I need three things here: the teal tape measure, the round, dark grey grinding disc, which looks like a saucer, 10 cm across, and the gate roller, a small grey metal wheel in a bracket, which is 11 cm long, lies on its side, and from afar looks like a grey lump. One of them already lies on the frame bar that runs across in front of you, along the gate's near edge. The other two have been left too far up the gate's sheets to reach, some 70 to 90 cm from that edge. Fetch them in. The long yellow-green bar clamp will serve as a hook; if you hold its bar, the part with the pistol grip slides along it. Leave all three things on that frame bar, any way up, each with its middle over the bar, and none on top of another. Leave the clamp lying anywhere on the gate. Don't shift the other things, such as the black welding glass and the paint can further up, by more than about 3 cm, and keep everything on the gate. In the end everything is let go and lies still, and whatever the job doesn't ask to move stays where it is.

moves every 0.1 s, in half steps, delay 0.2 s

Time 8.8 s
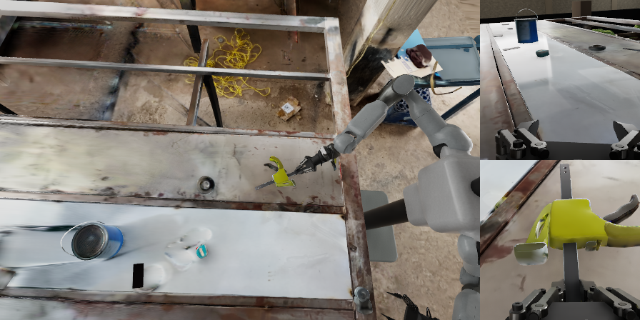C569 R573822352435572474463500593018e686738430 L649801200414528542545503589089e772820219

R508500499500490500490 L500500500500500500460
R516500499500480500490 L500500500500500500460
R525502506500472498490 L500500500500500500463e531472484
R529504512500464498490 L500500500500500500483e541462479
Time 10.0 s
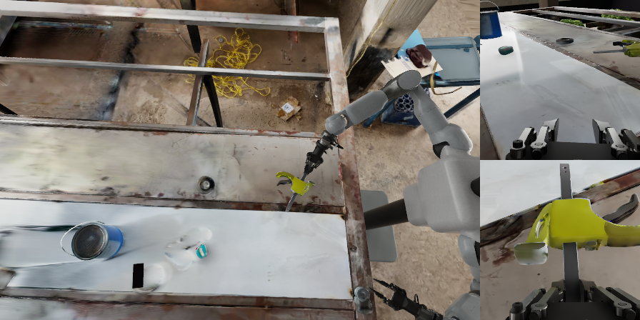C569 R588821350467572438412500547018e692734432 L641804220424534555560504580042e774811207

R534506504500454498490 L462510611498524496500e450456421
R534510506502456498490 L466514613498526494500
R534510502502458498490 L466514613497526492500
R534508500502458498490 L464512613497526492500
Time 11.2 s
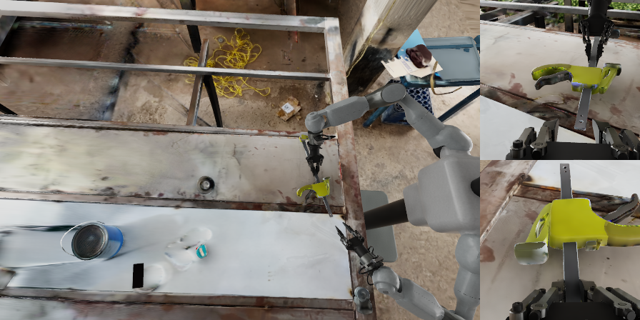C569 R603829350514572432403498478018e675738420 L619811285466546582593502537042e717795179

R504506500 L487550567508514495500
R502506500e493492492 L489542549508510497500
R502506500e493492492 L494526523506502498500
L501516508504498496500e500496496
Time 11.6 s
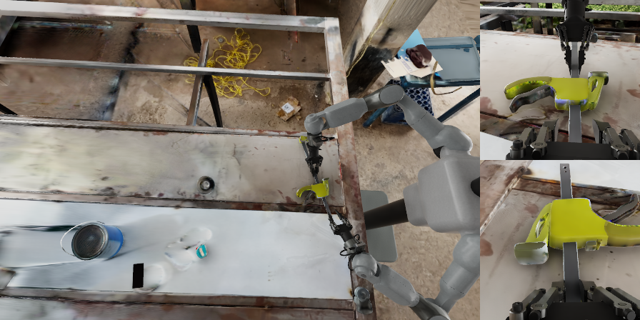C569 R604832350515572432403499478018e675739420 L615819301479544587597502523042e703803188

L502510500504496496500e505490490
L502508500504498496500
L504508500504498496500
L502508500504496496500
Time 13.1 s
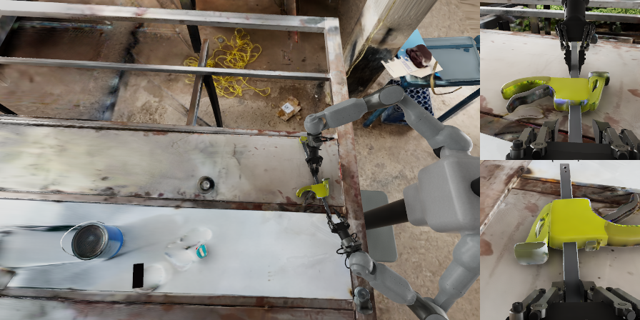C569 R604833350515572432402500478018e674738419 L614822304479542588597500523041e701803189

L482540557504500502500
L488534551506500502500
L489526543506500502500
L489518537506500502500
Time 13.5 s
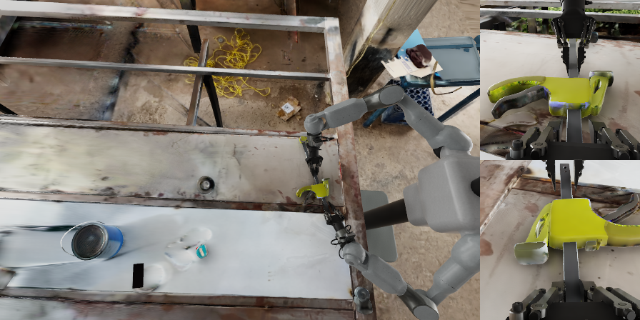C569 R604833350515572432402500478018e674738419 L612829315480539590598500522033e697809196

L489510539506500500500
L489504537506500500500
R504498496 L493496543508500501500
R507498491 L498494532506502502500
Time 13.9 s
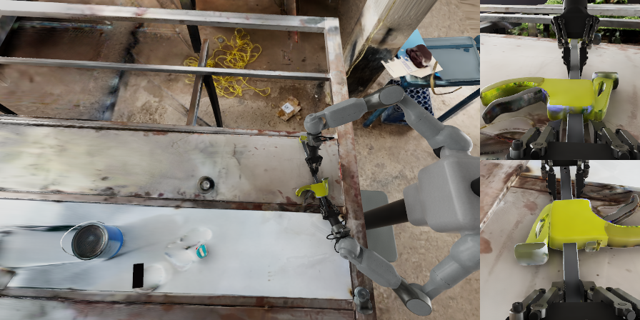C569 R603833351514572432402500479018e674738419 L610832322479536591597499522033e696813202

R507498489 L503494518
R507498487 L505494512
R507498487 L505494512
R507498487 L505494510
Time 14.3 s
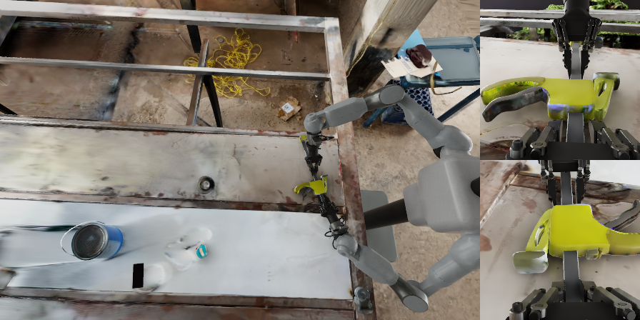C569 R603833352514573433402500479018e674738419 L609833325479534592597499523033e695815204

R507498487 L505494510
R507498487 L505494512
R507498487 L505494512
R507498487498496498518 L502496506502500502467
R507498487498496498518 L502498502500500500467
R504472504500498498516 L500498502500500500478
R502450532502500498505 L500500500500500500483
R490410551 L500484500506502502483
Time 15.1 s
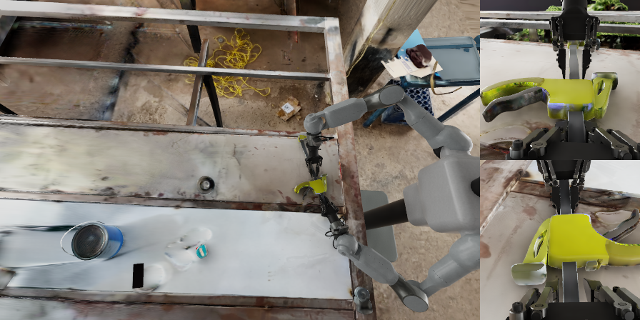C569 R604830350516572432403500478035e675737419 L609833326479533592597500523018e695815204

R484392561500504500500 L500468502512502503483
R482402559496518504500 L498458500512500503490
R486422555492530505500 L496454500512500503490
R500454552488542505500 L496442502512500505490
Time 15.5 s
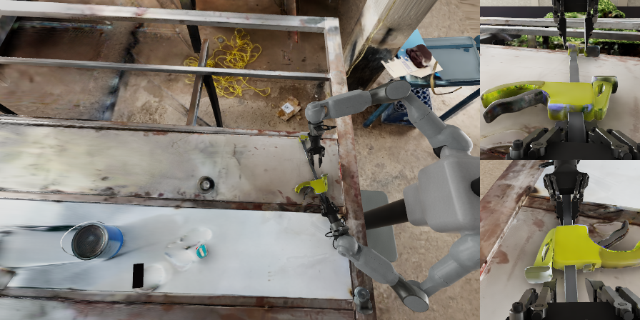C569 R602814359514571431402500480035e679733422 L609831326479530593598499522018e696815204

R503476546488548505500e607494569 L498436504510500505490
R513488543486548503500e615508566 L494436498506494504490
R513486539486548505500 L487436493504490504490
R513484539486550505500 L476452480504486504490
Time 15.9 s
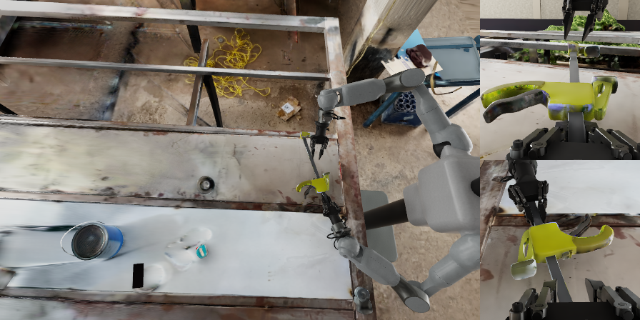C569 R600804367490566426401496510035e696731433 L609823325478525594597499523018e696815204

R513482537484548505500 L468468470504486504490
R511480535484548505500 L450482449500480502490
R511484535484548505500 L437480436500474502490
R510482531484548507500 L429478427502470502490
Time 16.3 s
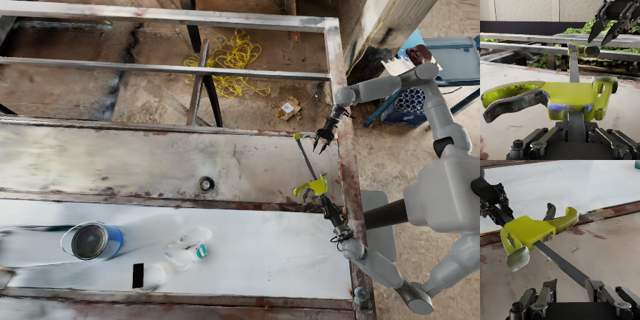C569 R600801375461559429411494545035e719738443 L604818320468524592594499533018e698815202

R510482531484548507500 L429476427502470502490
R510478529484548507500 L428478423500470502490
R508480529484546507500 L426476421500470502490
R510484521486536505500 L424478421502470502490
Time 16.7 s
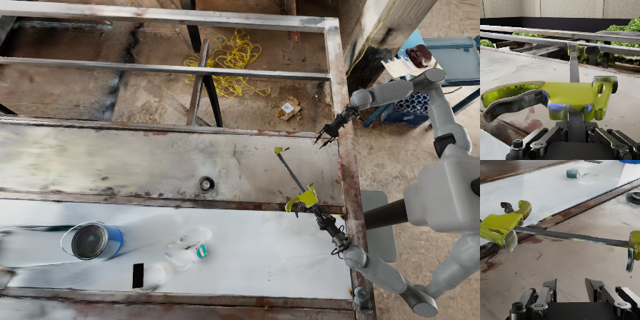C569 R600798382435551443433496574035e738754446 L590817305450525583585499552018e701814200

R509490515490528503500 L424478421502468504490
R505496508494516502500 L424480421500468502490
R506500500 L424478423500470502490
R504504502e502488502 L422474423500470504490
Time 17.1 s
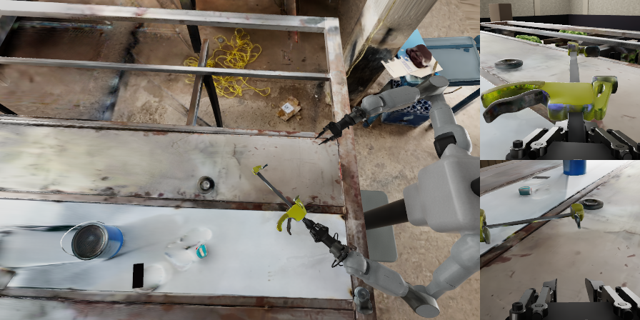C569 R601794386421544458453501588035e749764445 L575816289433527569571500570018e702815200

R502506502e500484502 L420470419500468504490
R504514500 L422474421500468504490
R504512500 L422472421500468504490
L422472421500470504490e467494512
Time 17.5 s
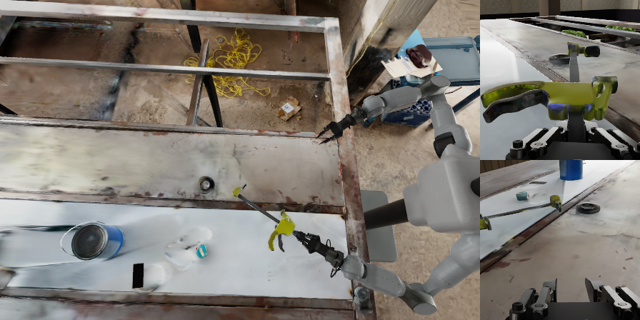C569 R601794387420543458454501589035e750764445 L561815273419528552554500584018e700816202

L422470419500470504490e463490511
L422472419500468504490
L424474423500468504490
L424474423500470504490
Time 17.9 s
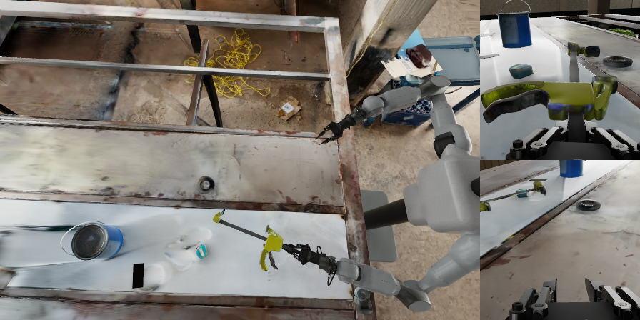C569 R601795387420544458454501589035e750764445 L546814256410529532534502594018e694815206

L422472417500468504490
L422472417500468504490e445476522
Re496488502 L424474421500470504490e443470522
Re496486502 L425486429498478504490
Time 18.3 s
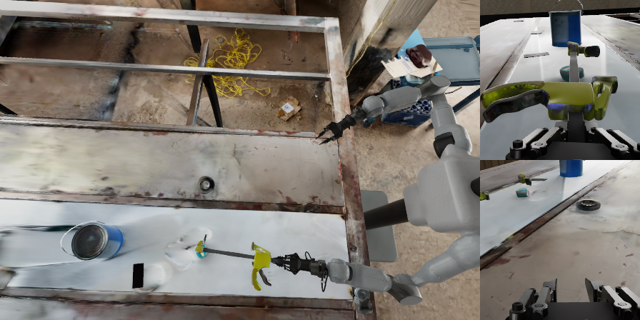C569 R601795387420544458454501589035e750763445 L532813241405529511512502599018e685814212

R500504500 L427500437500484504490
L440510452500492502490
L451510463
L471496482
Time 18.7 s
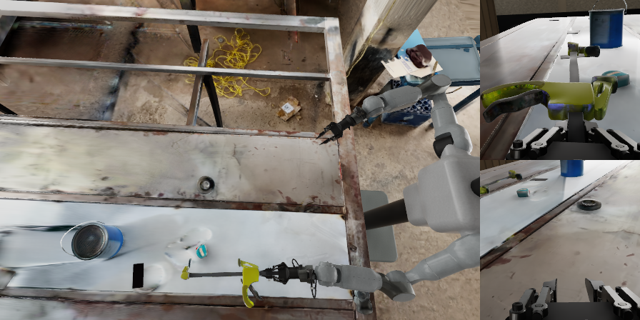C569 R602795386421544458454501589035e750762445 L518815227404529497498503600018e676809216

L488484495
L492478503
L492476505
L492476505
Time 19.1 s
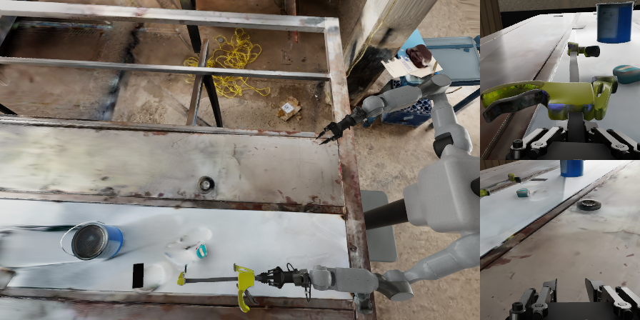C569 R601795386421544458454501589035e750762445 L514818223405530496497503600018e673806217

L494474502
L496480502
L498488502
L498492500
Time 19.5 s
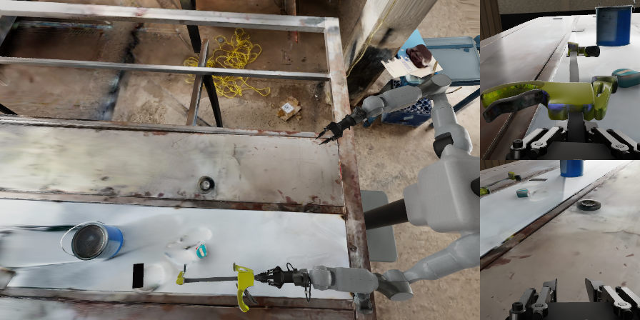C569 R601795387420544458454501589035e750762445 L514817224404528496497503600018e672806217

L498494500
hold
hold
hold
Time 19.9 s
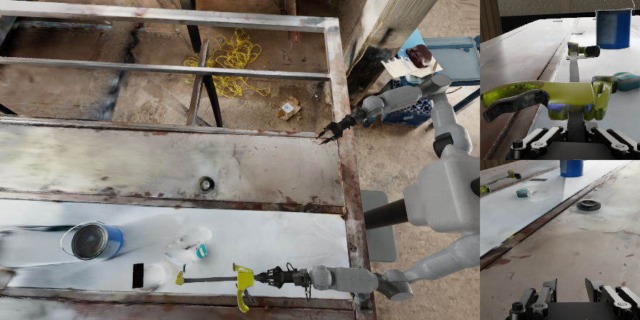C569 R601795387420544458454501589035e750762445 L513815224404528497497503600018e672806217

hold
L499518520500502496490
L499536540497504490490
L503544566495504488490
L507540574495504490490
L517524573
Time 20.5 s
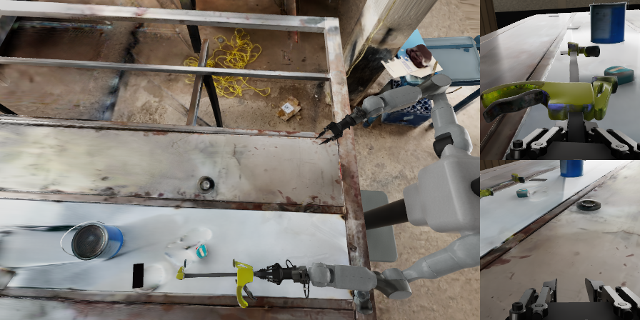C569 R601795387420544458454501589035e750762445 L513819229405531498499504600018e671806219

L525516568
L551510542
L574504519
L602504493500506500490e584534434
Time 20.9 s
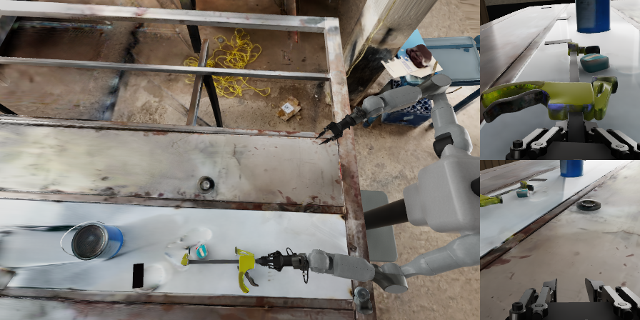C569 R601795387420544458454501589035e750762445 L517823242406534499500506600018e673810223

L619500482500510500490e600526413
L627502479498512500490
L627502485500512500490
L627500485500512500490
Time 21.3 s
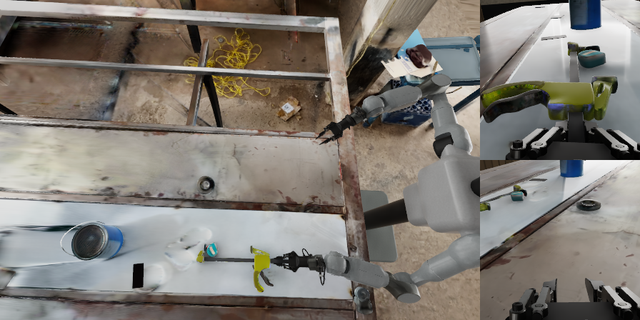C569 R601795387420544458454501589035e750762445 L537823241406534503505505600018e689816211

L629500481498512500490e614474412
L627500481498512500490e616454408
L627502481498512500490
L627504483500510498490
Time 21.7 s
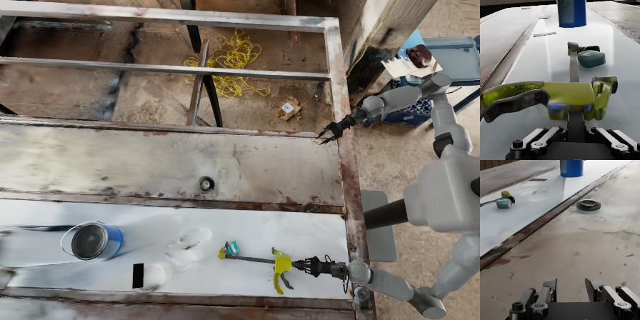C569 R601795387420544458454501589035e750762445 L562823237406533511513505599018e712814196

L629506483498510498490
L627504481498512498490e620408441
L625504481500512498490e621408457
L599506483498508498490
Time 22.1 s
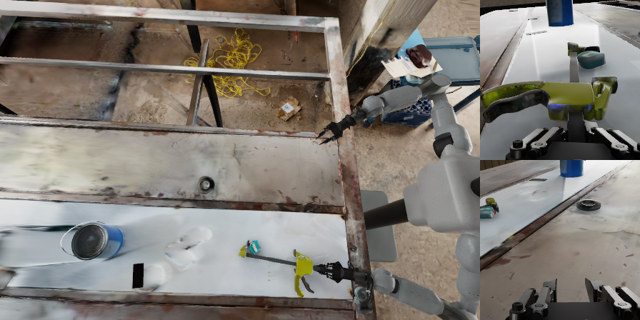C569 R601795387420544458454501589035e750762445 L587823233407533518520505598018e736803183

L577508486498506498490
L541504491
L514504495
L502504496
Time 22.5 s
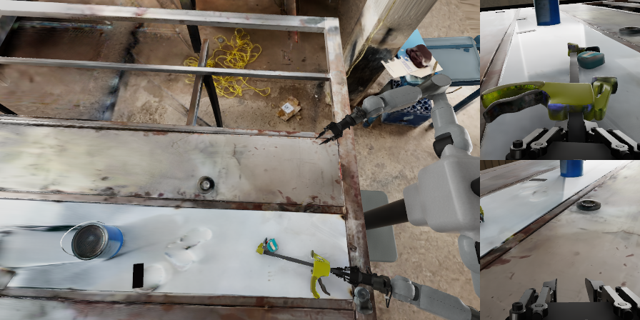C569 R601795387420544458454501589035e750762445 L605823230408533523526506596018e754791179

L502504496
L502504496
L502504496
L500504498
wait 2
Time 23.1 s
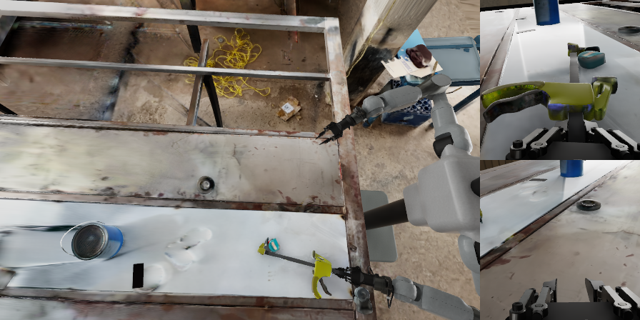C569 R601795387420544458454501589035e750762445 L606823230409533523527506596018e756790179

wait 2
L478488500
L458474499
L456446503502500496490
L467434510501498492490
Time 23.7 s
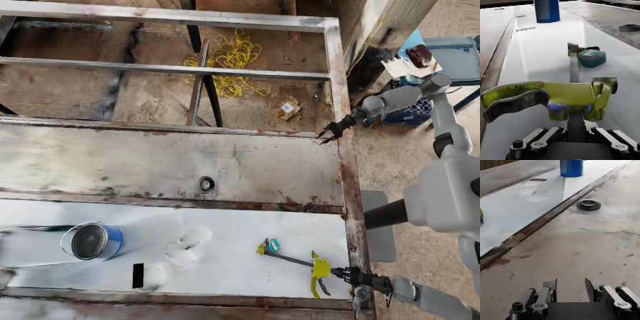C569 R601795387420544458454501589035e750762445 L604822230409534523526505596018e753790178

L473412520501500492490
L476398530503502490490e429440465
L475404540501502490490e415402454
L469414546497504492490
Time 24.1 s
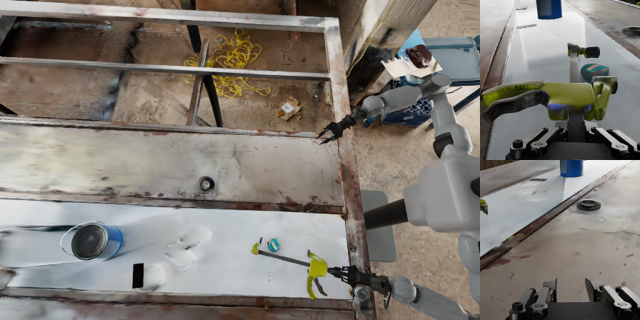C569 R601795387420544458454501589035e750762445 L597810232412541523526501597018e741786174

L469446570497510490490
L462464579495512492490e393526516
L449474604495514492490e370530527
L441466631497518492490e350482529
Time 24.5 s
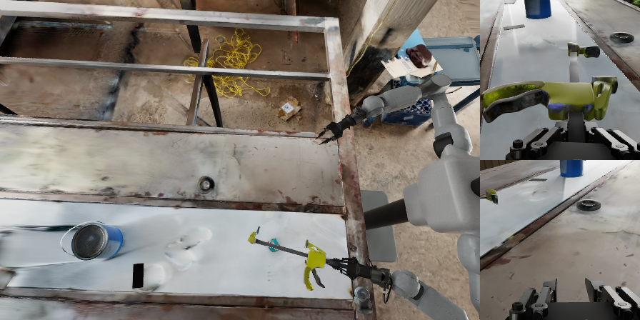C569 R601795387420544458454501589035e750762445 L592797242416547526529500596018e723771168

L438470639496516494490e342456535
L434480643494514494490e337458552
L438498647494508500490e349486569
L449514632498500506490
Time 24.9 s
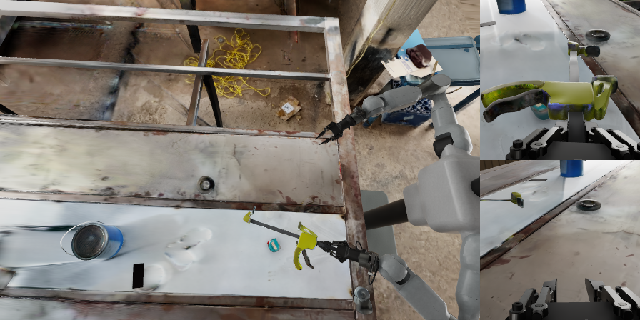C569 R601795387420544458454501589035e750762445 L583794264421552532537498593018e700773174

L461544607501490508490
L467554603503484510490
L475568598505482512490e432546585
L479572594505482514490e442550590
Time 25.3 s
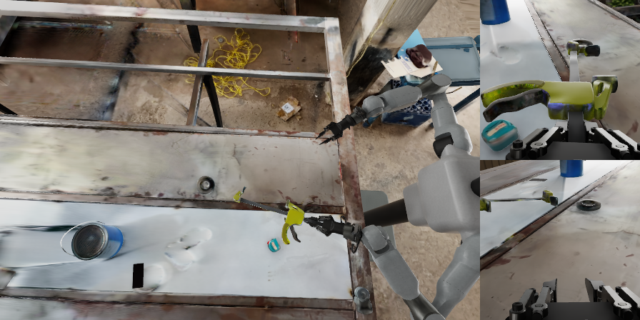C569 R601795387420544458454501589035e750762445 L573797289417548529533501594018e676776190

L480574588501480514490
L478574590503480514490
L484576581503482512490
L487580567501484510490
